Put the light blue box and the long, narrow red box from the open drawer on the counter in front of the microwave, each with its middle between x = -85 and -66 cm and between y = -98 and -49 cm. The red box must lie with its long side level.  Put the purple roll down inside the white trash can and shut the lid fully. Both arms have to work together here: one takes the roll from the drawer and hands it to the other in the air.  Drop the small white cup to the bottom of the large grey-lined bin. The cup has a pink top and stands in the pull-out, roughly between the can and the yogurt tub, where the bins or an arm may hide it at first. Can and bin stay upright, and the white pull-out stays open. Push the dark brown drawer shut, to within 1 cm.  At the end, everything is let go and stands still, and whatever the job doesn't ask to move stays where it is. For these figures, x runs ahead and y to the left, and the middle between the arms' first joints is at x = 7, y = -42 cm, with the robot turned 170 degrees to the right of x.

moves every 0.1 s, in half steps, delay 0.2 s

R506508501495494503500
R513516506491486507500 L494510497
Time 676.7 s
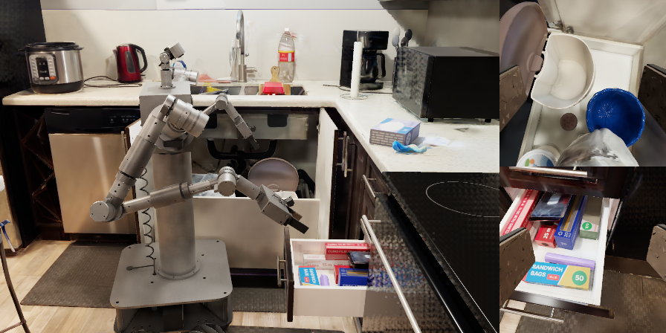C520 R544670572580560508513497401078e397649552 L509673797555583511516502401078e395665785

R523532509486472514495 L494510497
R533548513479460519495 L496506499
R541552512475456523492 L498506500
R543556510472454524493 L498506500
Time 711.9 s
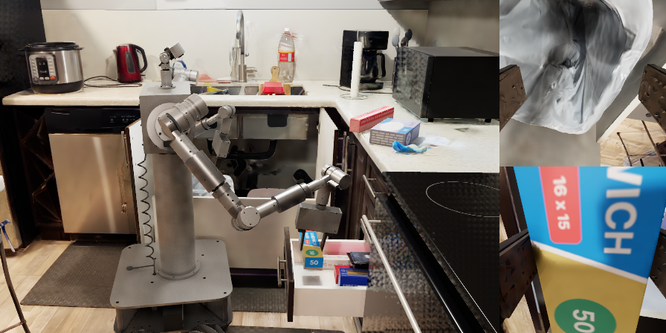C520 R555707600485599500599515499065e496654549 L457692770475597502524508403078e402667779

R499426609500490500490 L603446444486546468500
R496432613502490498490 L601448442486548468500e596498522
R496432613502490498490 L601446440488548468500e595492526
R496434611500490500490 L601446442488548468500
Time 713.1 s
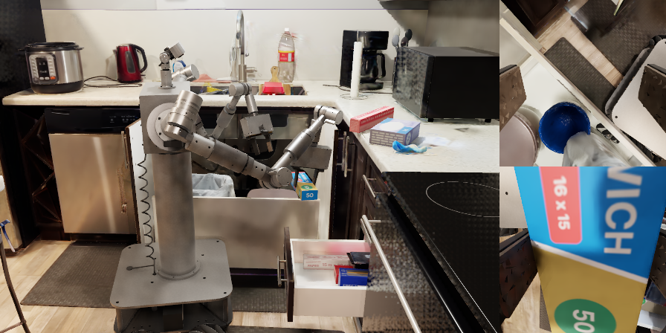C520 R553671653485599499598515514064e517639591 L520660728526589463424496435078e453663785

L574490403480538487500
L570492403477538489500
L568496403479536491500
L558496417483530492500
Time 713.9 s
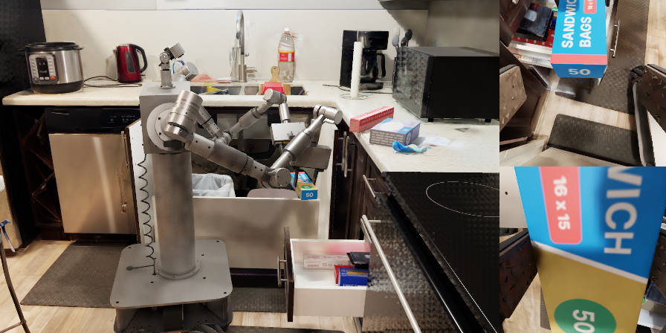C520 R554671653486599498598515514064e516639592 L548657692513571430402500482078e471656777

L503498496
hold
hold
hold
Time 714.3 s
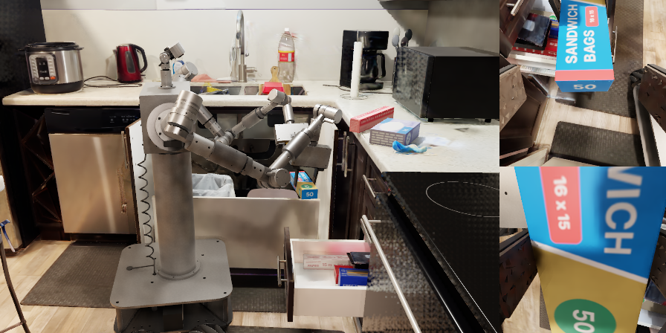C520 R554670654486599498598514514064e515639594 L550656689511569428401501486078e474654775

hold
hold
L501512492
L500522484
L500538472498498502500
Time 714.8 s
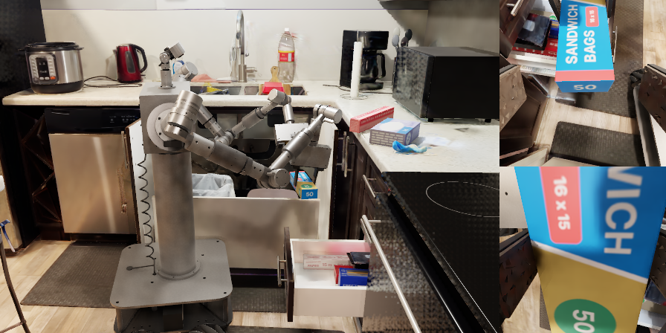C520 R554670654486599498598514514064e515639594 L550657688510569428401501486078e473654775

L501550462
L501546462
L501536468
L502528470
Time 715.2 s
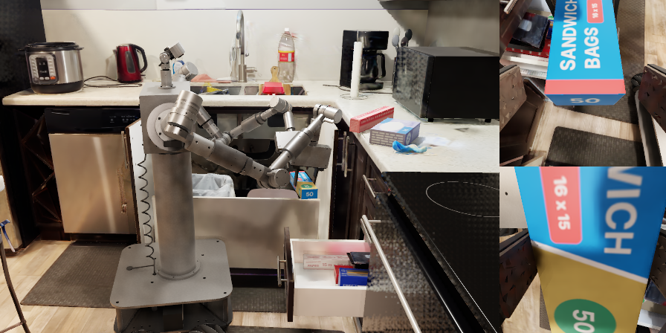C520 R554670654486599498598514514064e515639594 L551663683511568427401500485078e471656772

L502526470
L503522476
L503518482
L501510490498500500472
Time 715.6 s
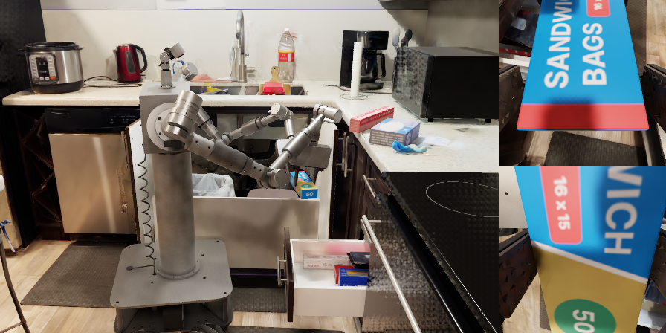C520 R554670654486599498598514514064e515639594 L551671676511568427401499485078e470657769

L500502498498500500472
L500500500500500500487
L500500500500500500488
L500500500500500500488
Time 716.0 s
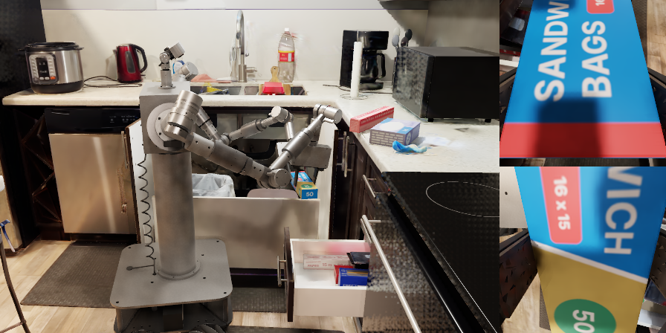C520 R554670654486599498598514514064e515639594 L552672674511567427401499485063e469657768

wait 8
R502500498500498500515
R502500500500498500515
R500500500500500500506
hold
hold
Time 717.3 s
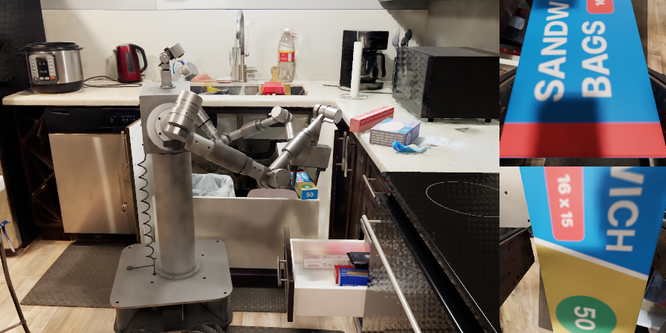C520 R554670654486599498598514515079e515639594 L552673674511568427401500485063e469657768

hold
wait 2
R503484496 L497500518
R503470492 L495498536
R497460481504508499500 L488490569500498500490
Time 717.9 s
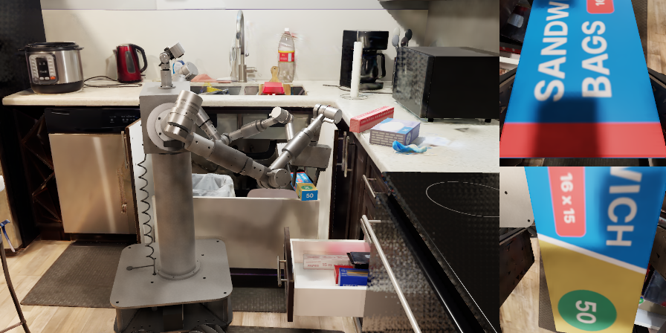C520 R553670654485599498598515515079e515639594 L551674675510568427401499485063e469657768

R496448471507514497500 L488482601500494500490
R482472459513528496500 L494452600502482500490
R467496451517540494500 L499422593502472500490
R459514446520544491500 L502404583502468500490
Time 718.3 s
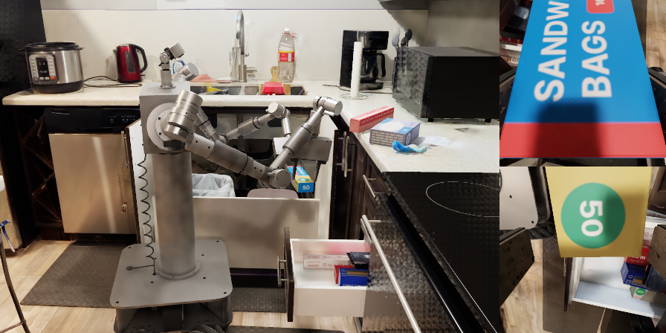C520 R553661649488599503599512507079e515640591 L549670690513568428402499481063e465659775

R456526443522548489500 L503400577502466500490
R455538445522550487490 L507398576502464498490
R455546449520548485490 L511398576502462498490
R454556451518548484485 L521396578500462498490
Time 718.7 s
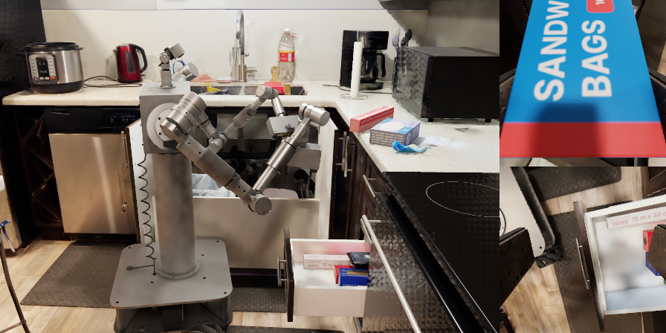C520 R544664638499598521596506474076e499655580 L549649708529569434409498458063e466658781

R456560455517550480487 L530394577500462498490
R454564455515550480484 L536400576502460498490
R454566457517548480487 L543398579502458498490
R454568455517548478483 L554406574500458498490
